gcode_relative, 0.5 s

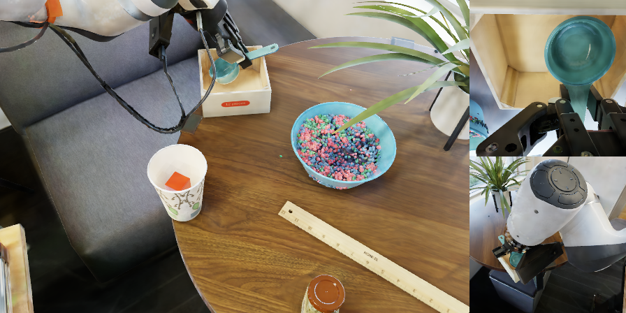R 647 340 68, 50 -15 -85, 25 97 -2, 24. Camera 394 -283 639, 21 56 -80, 94 -35 0

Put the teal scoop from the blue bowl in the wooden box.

G91 G1 X0.1 Y0.3 Z-6.9 A0.0 B0.0 C0.0 S0.1
